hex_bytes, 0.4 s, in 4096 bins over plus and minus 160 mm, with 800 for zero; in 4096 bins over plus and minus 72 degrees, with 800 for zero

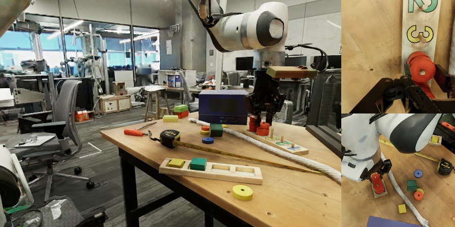R 291 181 672, 0 100 -1, -96 -1 -28, 36. Camera 233, 0 21 98, 100 2 0

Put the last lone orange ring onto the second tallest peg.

7FC8047FB800800800FFD
